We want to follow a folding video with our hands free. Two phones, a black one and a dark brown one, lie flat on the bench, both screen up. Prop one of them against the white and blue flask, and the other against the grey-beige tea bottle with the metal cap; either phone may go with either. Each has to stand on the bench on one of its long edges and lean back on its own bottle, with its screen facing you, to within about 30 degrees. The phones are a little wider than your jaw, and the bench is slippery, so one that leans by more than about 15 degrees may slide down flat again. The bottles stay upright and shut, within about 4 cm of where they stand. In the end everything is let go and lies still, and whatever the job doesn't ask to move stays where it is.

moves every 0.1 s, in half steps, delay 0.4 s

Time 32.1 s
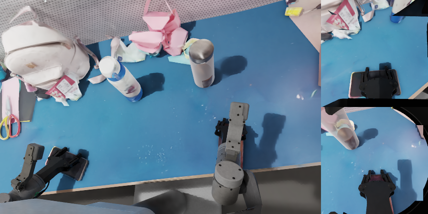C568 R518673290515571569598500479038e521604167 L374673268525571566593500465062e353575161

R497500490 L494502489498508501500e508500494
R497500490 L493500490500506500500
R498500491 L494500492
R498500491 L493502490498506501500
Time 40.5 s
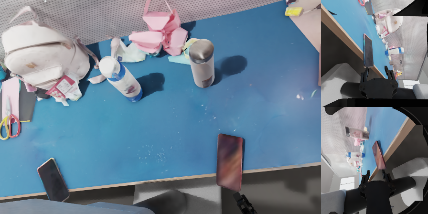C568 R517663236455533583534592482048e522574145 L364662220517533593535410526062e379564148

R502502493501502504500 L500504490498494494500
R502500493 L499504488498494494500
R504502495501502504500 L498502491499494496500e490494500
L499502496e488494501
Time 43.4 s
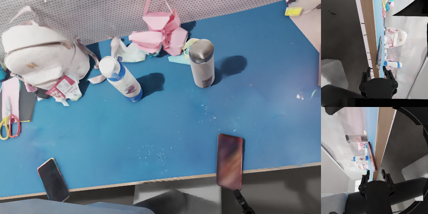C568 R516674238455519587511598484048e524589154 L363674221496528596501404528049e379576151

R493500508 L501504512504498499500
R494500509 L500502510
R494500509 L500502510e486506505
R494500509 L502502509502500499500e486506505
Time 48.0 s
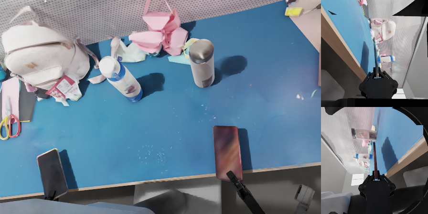C568 R511662252446516582521598494008e532586155 L369661237513512598516402510008e371575153

R500494523508488491493 L518496527507516512492
R500494523508488491493 L518496527507516512492
R500496520507490490493 L516496525507516510492
R498496521507490490493 L516496525508516511492
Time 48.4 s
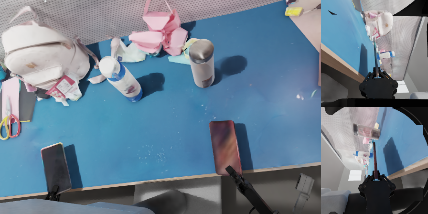C568 R511661256440515578528596502008e535587158 L373660241523510597526403504008e368576154

R498496521508488491493 L518496527507516512492
R498494524508488491493 L518494527507516512492
R501496522507490492493 L516494525507516512492
R498496521508490491493e528500524 L516496525507516512492
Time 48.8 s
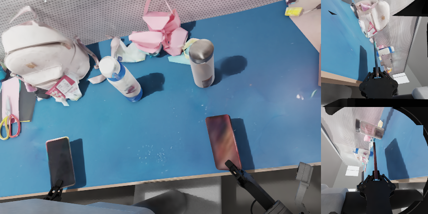C568 R510660260435516574534594509008e538589161 L377659246533508594533406496008e365578156

R500496523507488490493e529500526 L518496527507516512492
R498498521507488490493 L519494528508516511492
R500496520508490491493 L516494525508514511492
R500496520508490491493 L516496525507514512492
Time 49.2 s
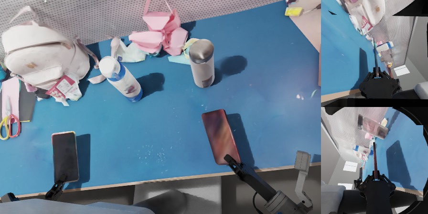C568 R510659264430515570538591518008e542590165 L380659250543508590540409489008e361580159

R500496523507488490493 L518496527507516512492
R501496524507488490493 L517494530508518511492
R501496522508490491493 L516494528508516511492
R500496520508490491493e524498529 L516494525507514512492
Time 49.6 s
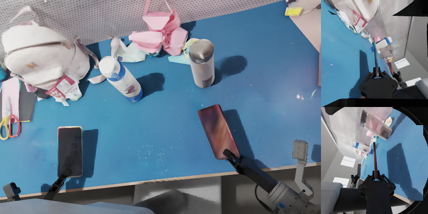C568 R510658267426517565543587526008e546590169 L384658254551508586546413480008e358581161

R500496523508488491493e526498531 L518494527507516512492
R500498523507486490493 L519494528510516513492e468504527
R500498523506490491493 L515494526508514511492e468504527
R501496522508490491493 L520496523506516511492
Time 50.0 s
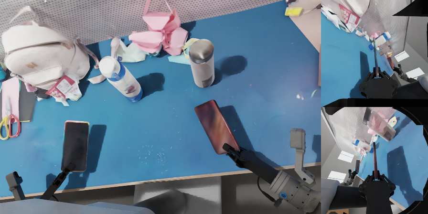C568 R509657271422519560546582534008e549591174 L387657259560508579550418471008e353582165

R501498522508488491493 L521498524507518512492
R501496524508488491493 L520494527508518511492
R501496524507490490493 L516496525507514510492
R501496524507490490493e520494530 L516496525507514512492
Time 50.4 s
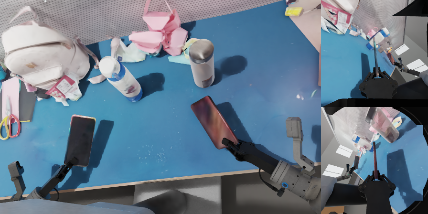C568 R509657275419521554548577542008e552591179 L390657263568511573553424462008e348583169

R501498524508490491493e521494534 L519498526507516512492
R502498523508488491493 L519494528508518511492
R501500522507488490493 L518496527508516511492
R501498524507490490493 L518496527507514512492
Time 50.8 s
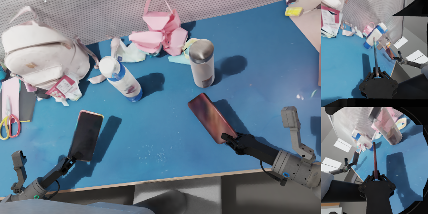C568 R509657279416524549550571549008e555592184 L394656267575513565554430453008e344584174

R501498524508490491493 L519498526507514512492
R501498524508488491493 L519498528508516511492
R502498526508490491493e514496535 L518498527507516510492
R503498528508490491493e515492534 L516498528508516511492
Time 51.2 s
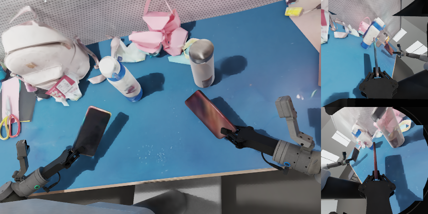C568 R509657282414527544550566556008e557592190 L397656271580517558553436445008e341585178

R504500525507490490493 L516500528507516512492
R502498526507490490493 L518498531507516512492
R501498524508490491493 L517498530508514511492
R502500526508488491493 L517498530508514511492
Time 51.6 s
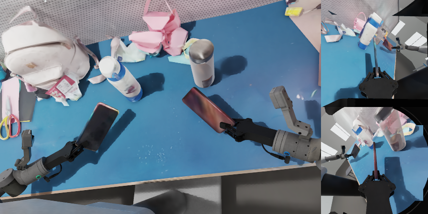C568 R508657287413531538549559564008e559592196 L401656276585521549551444435008e338587185

R502500526508490491493 L519502528508516511492
R502498529508490491493e509494536 L517500530508516511492
R499500526508490491493e510492537 L514502529508516511492
R503500518505494494493 L508500521505508506492
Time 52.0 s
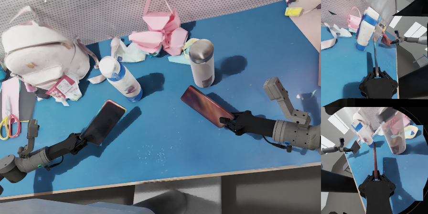C568 R508657290412535532547552571008e560592202 L404657281588527540548450428008e335589191

R503500518505494494493 L508500521505508506492
R503504520507492492493 L512504523506512511492
R502500529508490491493 L516502531507516512492
R499500528508490491493e503494538 L516502531508516511492
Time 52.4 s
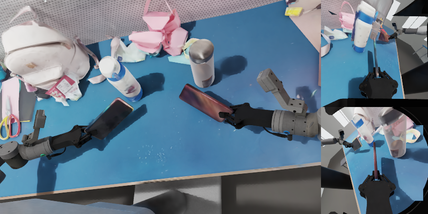C568 R508657295412538528545546577008e561592208 L407657285589531533544457421008e334591198

R501498522506494495493e507488530 L510500523505508506492
R504502519505494494493 L510500523505508506492
R504504522506492491493 L511504524507512510492
R500500527507490492493 L514500532508514511492
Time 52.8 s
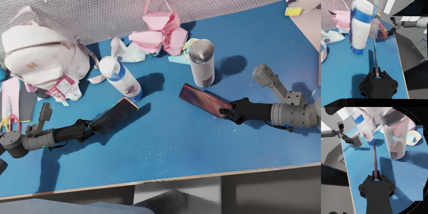C568 R508658298413542524542540582008e561592212 L410658289590537525539463415008e333593204

R499498528508490494493 L514500532508514511492
R501498522506494495493 L510498523505510506492
R500500520506496495493e505486524 L508500521505508506492
R500502517505494494493e506484528 L510504520506510508492
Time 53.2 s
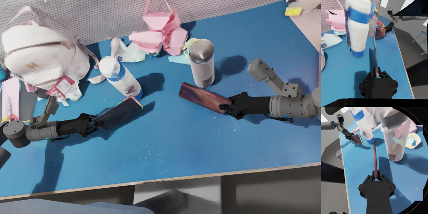C568 R509659301414546520538535586008e561591218 L412659293589542519534468412008e333595210

R504502519504492492493 L512500523506510508492
R504500519505494494493 L512500523505508506492
R500500520506494495493 L511500522505508506492
R499500516505494496493 L509500518504508505492
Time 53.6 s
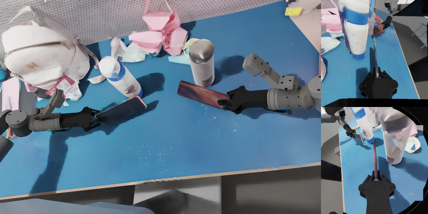C568 R508660304415549517535530589008e560591222 L414659296588546513528473408008e334597216

R499498516e503488520 L508498517502506503492
R500500513502498496493e506484518 L506500515504504505492
R506502511502496493493 L508500514505504504492
R504500512504496495493 L508500514504506502492
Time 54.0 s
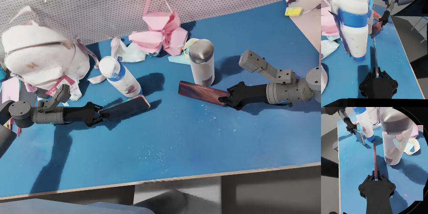C568 R509660307416552515532525591008e560590226 L416660299586550509524476406008e335598221

R501500512 L507500512502506503492
R498500511503498498493 L505500514e497494522
R500500510e504488515 L507498512504504502492e496492521
R500498510503498498493e503486518 L502500513504504505492
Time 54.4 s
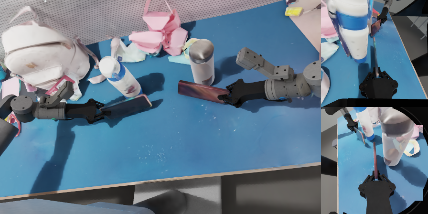C568 R509660309417554513530523593008e560589229 L417660301585552506520478405008e336599225

R506500511 L502500513504504505492
R506500511503498498493 L504500512
R503500510503496498493 L506500511504504502492
R500500510 L506500511
